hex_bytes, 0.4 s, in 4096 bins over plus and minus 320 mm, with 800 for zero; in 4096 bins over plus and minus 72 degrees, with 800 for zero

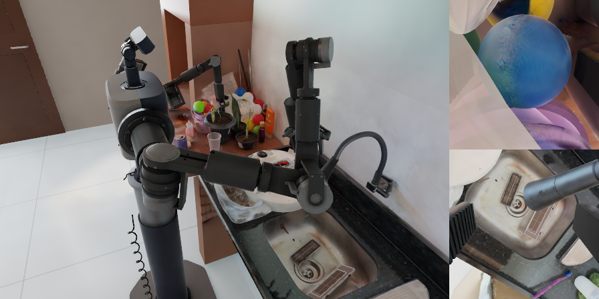R 265 525 755, 29 95 9, 85 -22 -48, 73. L -19 845 1608, 9 98 -19, 30 -21 -93, 75. Camera 902, 0 56 83, 100 0 0

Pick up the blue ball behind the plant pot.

8008008008008008000588017FE81280A8027F6104
